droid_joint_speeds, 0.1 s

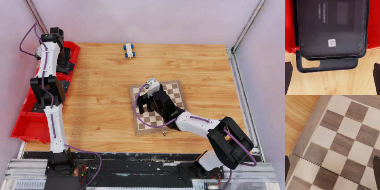R joints 42 85 38 20 7 7, 317 -45 104, 74 51 -45, 55 -84 -4, 92. L joints 9 144 144 -76 -16 -82, 525 395 93, 19 30 -93, 98 1 20, 85. Camera -157 -26 992, 49 0 -87, 2 -100 1

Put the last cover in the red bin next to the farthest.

[0.00, 0.00, 0.00, 0.00, 0.00, 0.00, 0.00, -0.22, -0.51, -0.53, 0.11, -0.36, 0.15, 0.08]
